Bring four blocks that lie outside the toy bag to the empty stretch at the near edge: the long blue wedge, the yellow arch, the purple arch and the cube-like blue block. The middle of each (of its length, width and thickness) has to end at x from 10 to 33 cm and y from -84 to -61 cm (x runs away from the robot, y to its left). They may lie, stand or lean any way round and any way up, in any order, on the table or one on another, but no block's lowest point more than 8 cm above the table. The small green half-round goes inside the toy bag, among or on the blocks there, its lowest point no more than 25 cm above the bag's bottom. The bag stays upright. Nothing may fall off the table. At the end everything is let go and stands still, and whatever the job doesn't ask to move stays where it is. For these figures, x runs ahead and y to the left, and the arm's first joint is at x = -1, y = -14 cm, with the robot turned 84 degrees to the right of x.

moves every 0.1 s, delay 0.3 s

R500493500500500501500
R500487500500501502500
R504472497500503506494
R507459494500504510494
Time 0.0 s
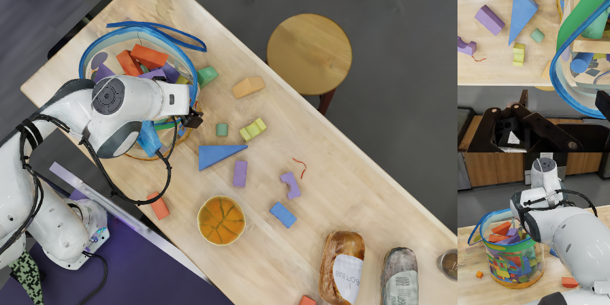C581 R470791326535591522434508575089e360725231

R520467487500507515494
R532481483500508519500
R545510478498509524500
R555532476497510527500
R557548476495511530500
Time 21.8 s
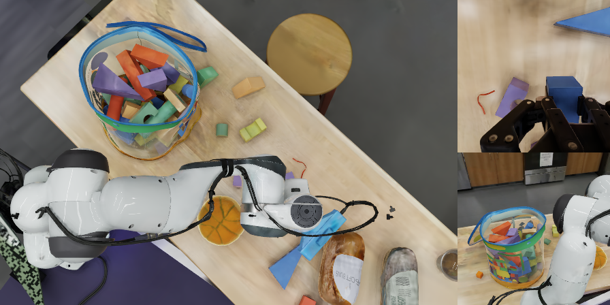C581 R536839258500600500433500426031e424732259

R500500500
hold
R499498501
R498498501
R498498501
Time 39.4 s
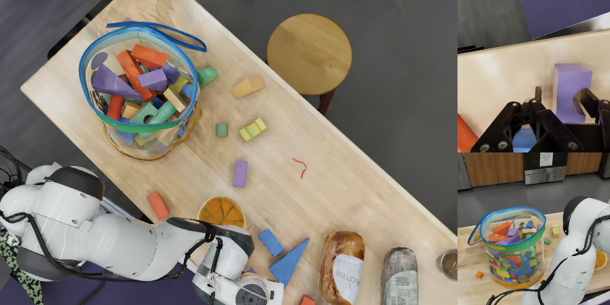C581 R508857211500600500439500579057e416728250

hold
R499492500
R499484500
R500465503
R499448505
R506440525499501502515
R511439544497502502515
R516449569496503503514
R519462585495502504500
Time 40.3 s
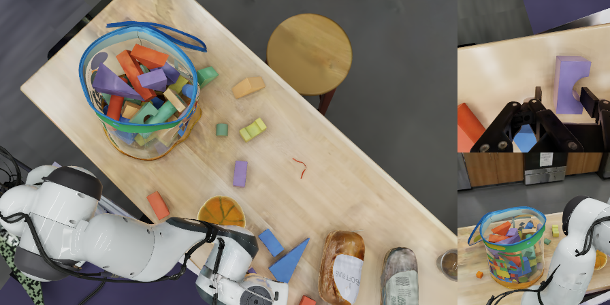C581 R511849212500600502438498579058e415727251

R518473591494502505500
R516480590493503505500
R513484587492504505500
R513487584492504505500
R512490583492504505500
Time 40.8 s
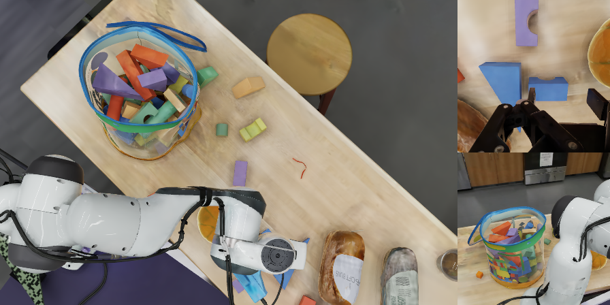C581 R519834249496600501439497579072e411725257

R512492583491504505500
R510494583491504505500
R509496584491504505500
R506498585491504504500
R503499586491504503500
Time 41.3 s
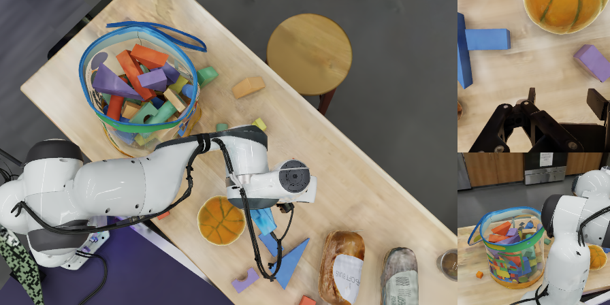C581 R521830286489599498441495580072e416728266

R498504582491504503500
R494508578491503502500
R492515558492503501500
R492521540493504501500
R496521516493504500500
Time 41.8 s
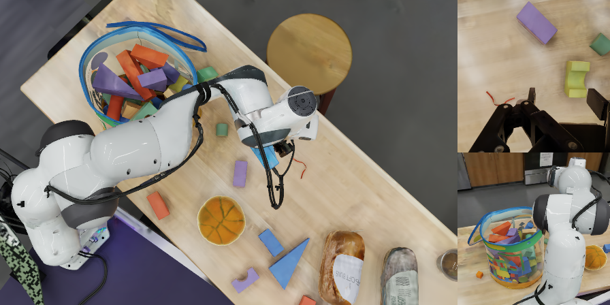C581 R518831318484599494441495581072e422734275

R499517501494504499500
R503508494495503498500
R505501494496503497500
R505498494496503497500
R505497494496503497500
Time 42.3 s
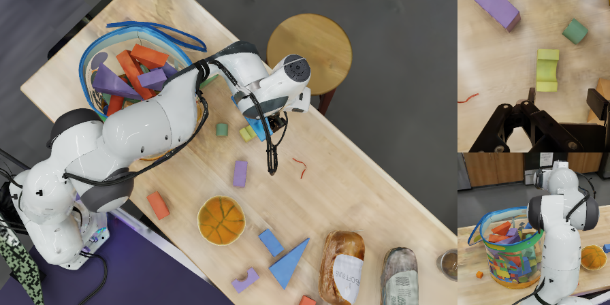C581 R515839329480598491442495581072e426738282

R505497494496503497500
R505497494496503497500
R505497494496502497500
R503498495497501497500
R501499497
hold
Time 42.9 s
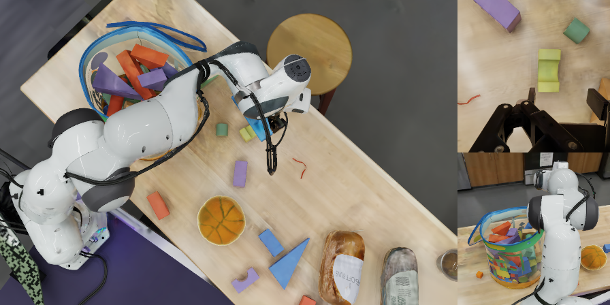C581 R516839329481598490443498582072e426739282

R498499500
R497500500
R497500500
R498500499
R498500498
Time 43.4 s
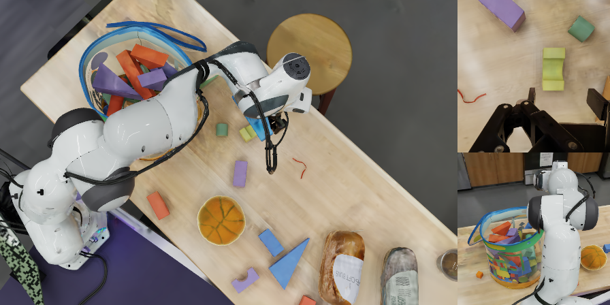C581 R517839328483598488444500583072e426739282

R498500498
R498499498
R498499499
R498498500
R498498500
hold
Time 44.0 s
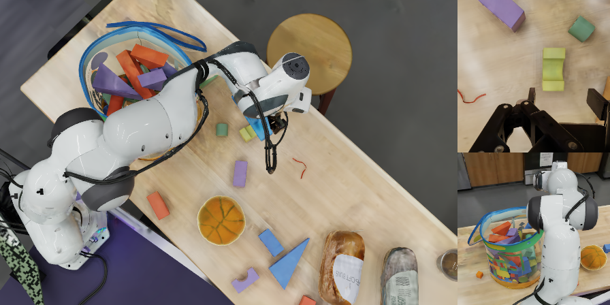C581 R516839328483598488444500583072e426738282

hold
hold
hold
hold
R499507499
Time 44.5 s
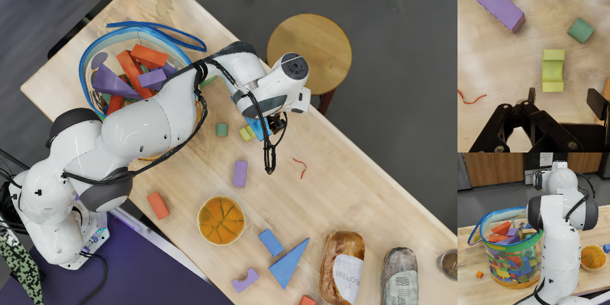C581 R516838328483598488444500583072e425738282

R498512497
R494528494
R492540491
R491545491
R492544492
R496536494
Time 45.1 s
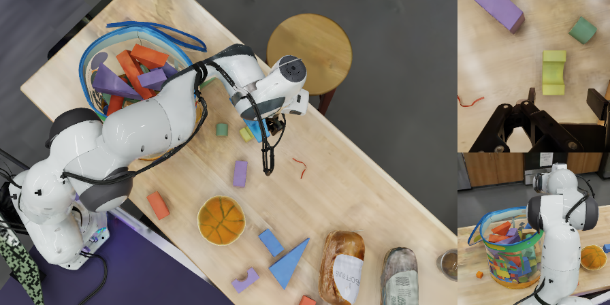C581 R514846326484598489444500583072e425738282

R499530496
R502522498
R504517500
R505512500
R506509501
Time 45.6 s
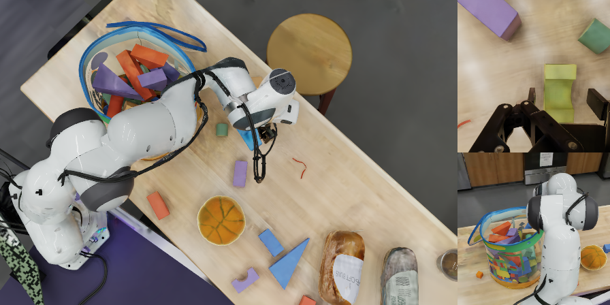C581 R511856324484598488444500583072e426738282

R506507501
R506507501
R506507501
R506507501
R506506501500499501460
R506505501500499501460
R506502501500499501460
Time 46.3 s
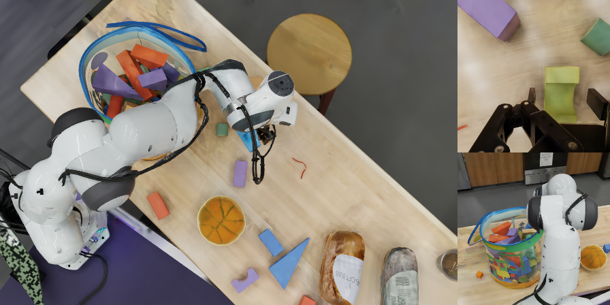C581 R510858324484598488444500583071e426739283

R505500501500499501460
R502499501500500501461
R500499500500500501468
R497495500500500501469
R497491500500500501469
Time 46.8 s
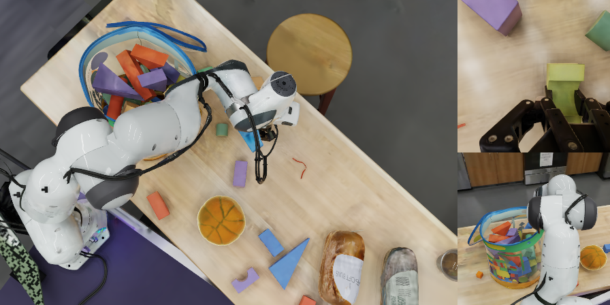C581 R513859324484598488444501583031e428740283

R497479500500500501469
R497469500
R497457500
R495449499
R494453497
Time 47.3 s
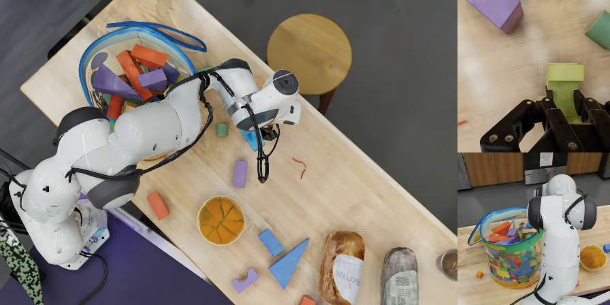C581 R513856325482598488443500582031e427740283

R493461496
R493475496
R493487496
R493493496
R493495496
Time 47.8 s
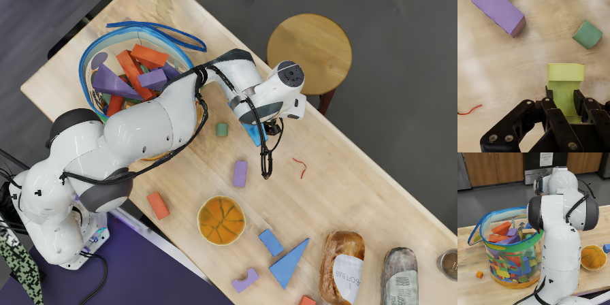C581 R514843325483598488444500583031e425738281

R493495496
R493495496
R493495496
R494495497
R494496497
R496498498
R498499499
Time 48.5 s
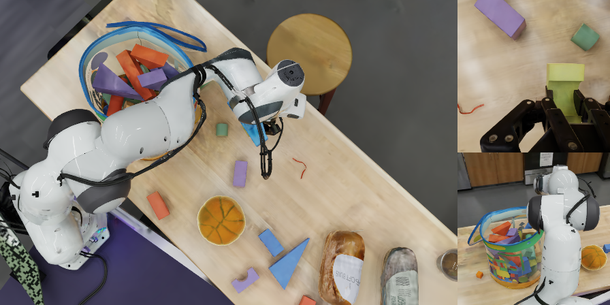C581 R513842325482598488444500583031e424737281

R500501500
R501502501
R502502502
R502502502
R502501502
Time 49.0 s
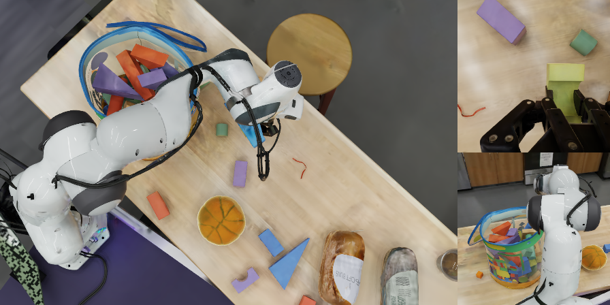C581 R511841324482598488443500582031e423735280

R502501502
R503501502
R502501501
R502501501
R502502500
R501502500
R501502500
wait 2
R501495498
R501488496
R502478477500498500490
R503468460
R502462434501496500490
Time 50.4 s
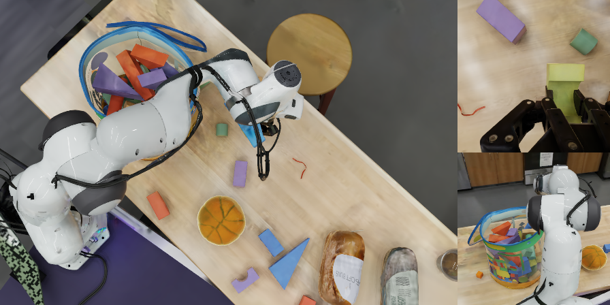C581 R512841324483598488443500582031e422735279

R500461416501495501490
R496466404502494501490
R492471402502493502490
R491476403502493502490
R491479406501493502490
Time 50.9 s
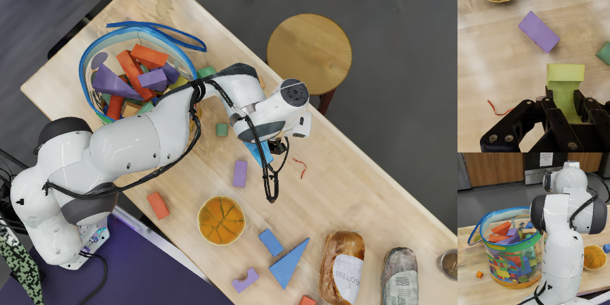C581 R517832302485598486440502580031e419731273

R492482408501493501490
R494483410501492501490
R495485410501492501490
R497487410502492500490
R499491410502492500490
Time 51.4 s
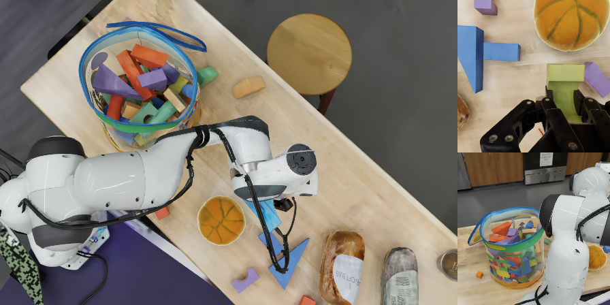C581 R519825264485598485434501575031e414727263

R500495409502492500490
R501502410501492500490
R504510410501493500490
R507529416500493500490
R509545422500493501490
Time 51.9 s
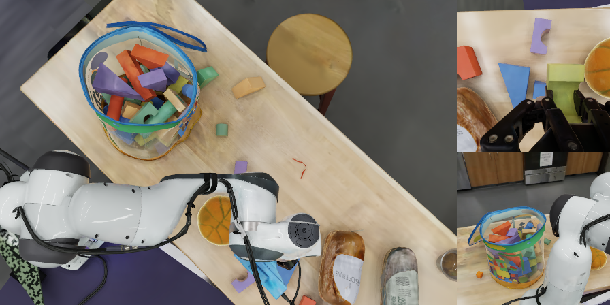C581 R519823224486598485427500568031e415727255

R511564443500494501490
R511577461501495501490
R510573483503497501490
R507564496503498500490
R506546503504499500490
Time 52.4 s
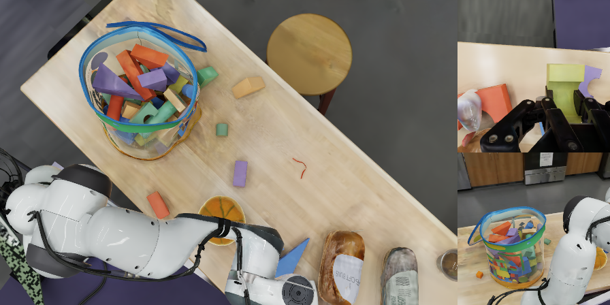C581 R519838198487597481422502562031e422731251

R505532506504500499490
R504519506505500499490
R503512505505501498490
R502507504505501498490
R502504504505501498490
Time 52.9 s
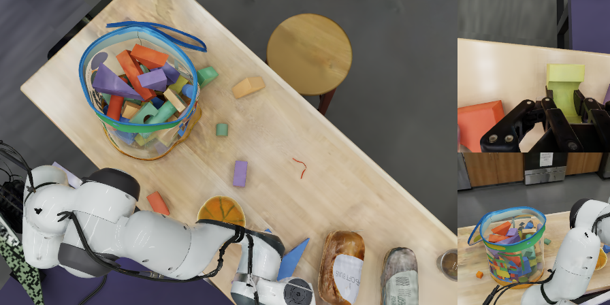C581 R521857196486597479420501560031e432738251

R501503504505501499490
R501503505505501499490
R502503505505501499490
R502503505505501499490
R501502504504500499525
R501501502502500499525
